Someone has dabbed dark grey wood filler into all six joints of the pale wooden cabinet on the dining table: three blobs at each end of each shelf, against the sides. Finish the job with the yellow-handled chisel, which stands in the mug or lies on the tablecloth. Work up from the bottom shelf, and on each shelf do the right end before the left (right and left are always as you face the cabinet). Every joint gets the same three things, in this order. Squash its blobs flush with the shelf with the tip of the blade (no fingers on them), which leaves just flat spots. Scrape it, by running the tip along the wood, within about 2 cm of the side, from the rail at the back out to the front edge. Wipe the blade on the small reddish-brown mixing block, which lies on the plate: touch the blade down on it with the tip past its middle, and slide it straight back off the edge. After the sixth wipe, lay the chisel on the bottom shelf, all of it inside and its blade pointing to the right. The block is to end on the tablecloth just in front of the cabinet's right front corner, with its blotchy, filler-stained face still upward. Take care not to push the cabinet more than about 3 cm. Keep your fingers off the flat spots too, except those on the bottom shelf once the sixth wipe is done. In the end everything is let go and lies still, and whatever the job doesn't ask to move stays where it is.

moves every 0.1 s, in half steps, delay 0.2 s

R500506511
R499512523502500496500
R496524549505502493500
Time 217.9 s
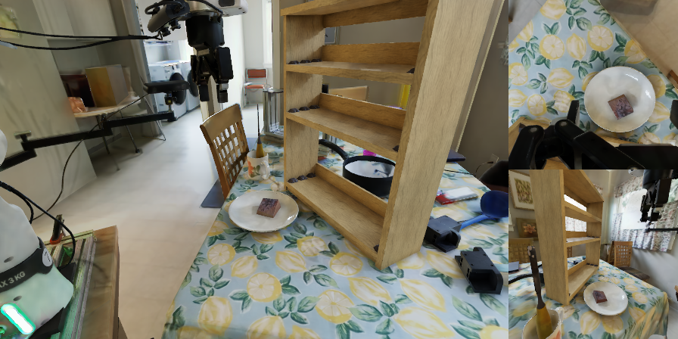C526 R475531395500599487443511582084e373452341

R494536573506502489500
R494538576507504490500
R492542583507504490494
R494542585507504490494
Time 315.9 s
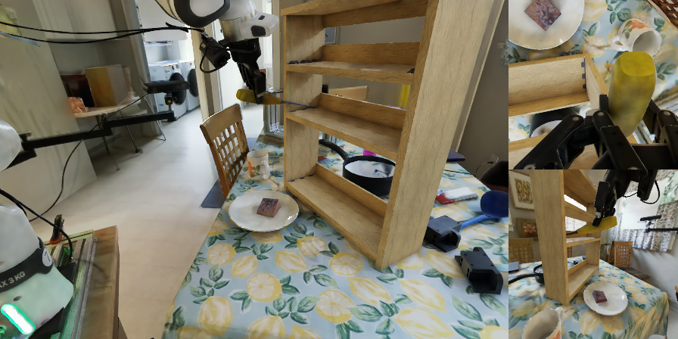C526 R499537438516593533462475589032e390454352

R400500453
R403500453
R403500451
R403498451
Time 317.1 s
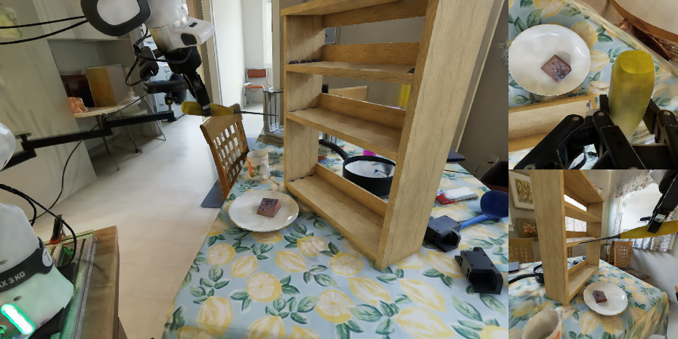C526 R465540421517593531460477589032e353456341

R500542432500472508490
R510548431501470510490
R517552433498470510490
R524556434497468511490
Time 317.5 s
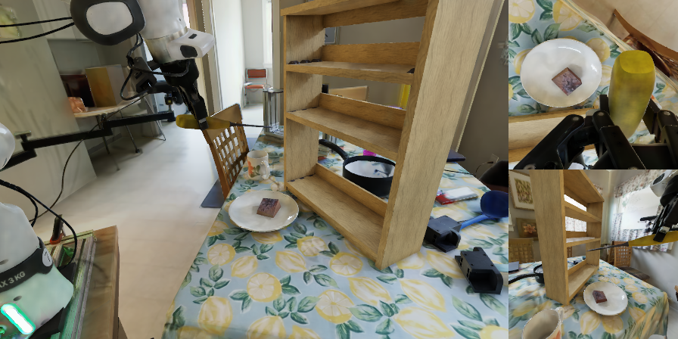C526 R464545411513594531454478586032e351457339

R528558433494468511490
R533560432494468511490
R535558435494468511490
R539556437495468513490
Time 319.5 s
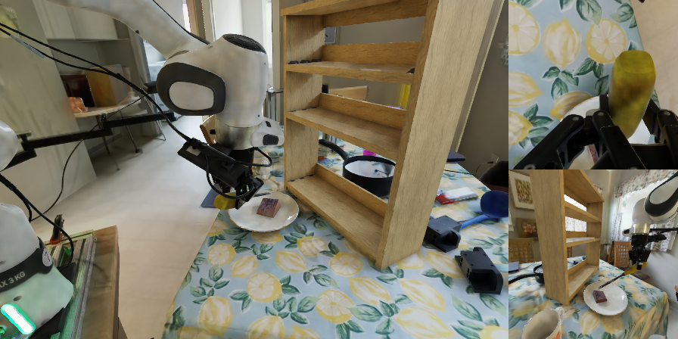C526 R482585379484597520420476555032e395454345

R515510505
R514504506
R513500505
R511498506
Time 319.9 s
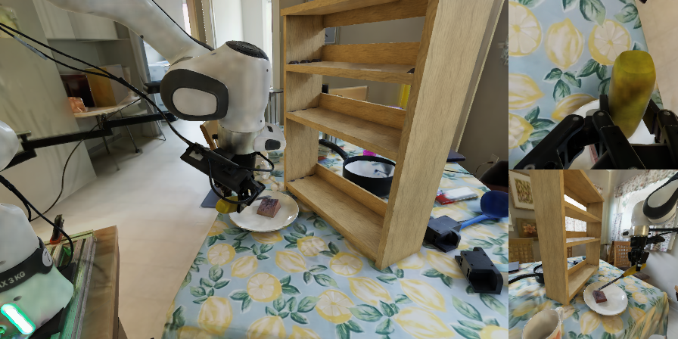C526 R483587379484597520420476555032e398455346

R510500505
R507500505
R504502502
hold
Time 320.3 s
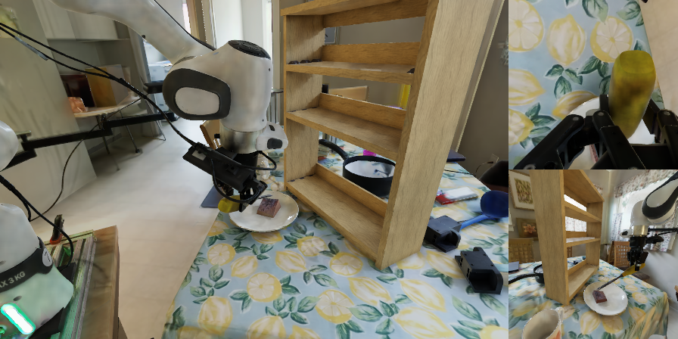C526 R484587380484597520419476554032e398455346

hold
hold
hold
hold
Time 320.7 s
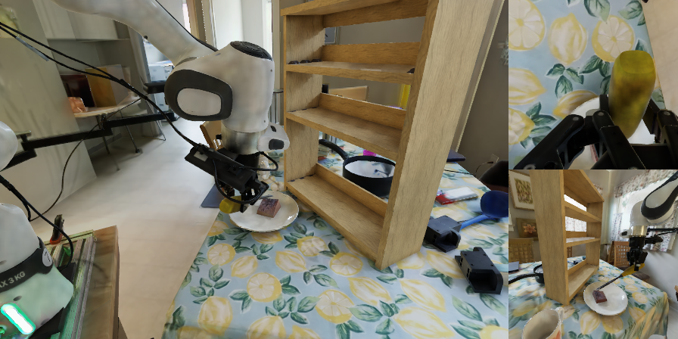C526 R484587379484597520419476554032e399455346

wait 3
R497514500
R496528498
R489548494
R481562491
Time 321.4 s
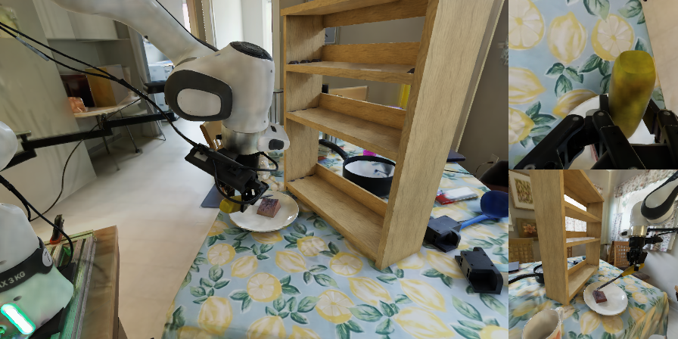C526 R485588380485597520419476554032e400455347

R479552489
R483534491
R489514494
R490504495
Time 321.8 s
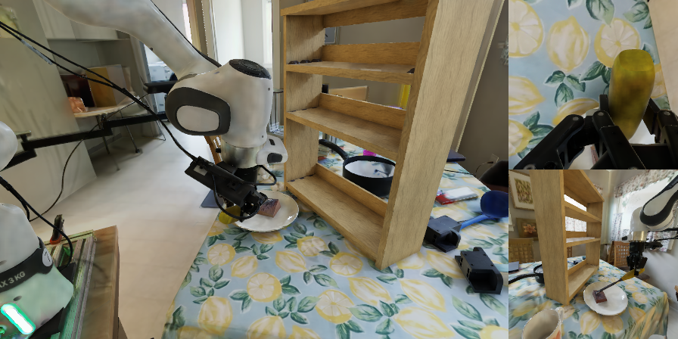C526 R483594379484597521419475554032e403456347

R488504490
R484506482
R479510471
R472514461
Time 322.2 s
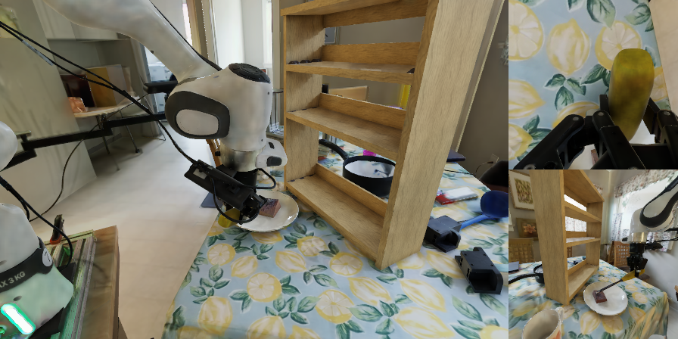C526 R483595378484597520419475554032e403457347

R468516453
R465518448
R463512445
R461506440
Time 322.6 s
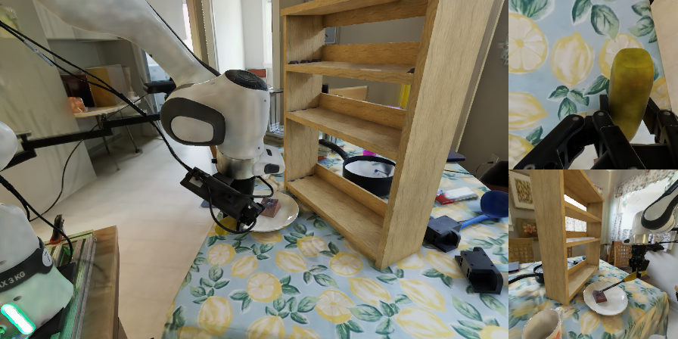C526 R481598374484597520419475554032e403456347

R460494442
R460482445
R460456447
R460434450
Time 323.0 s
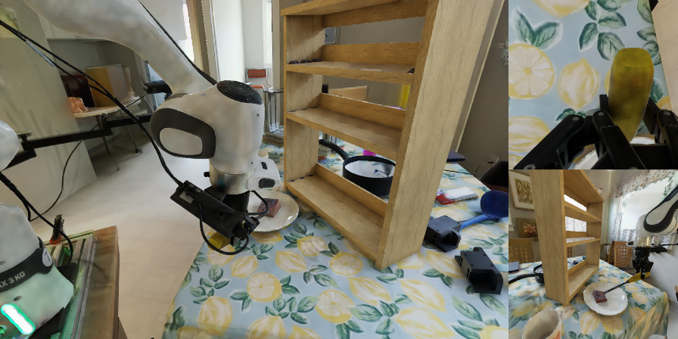C526 R478601366483596520420475554032e402456345

R458404452
R455382451
R467360455500506500490
R481350458499516499490
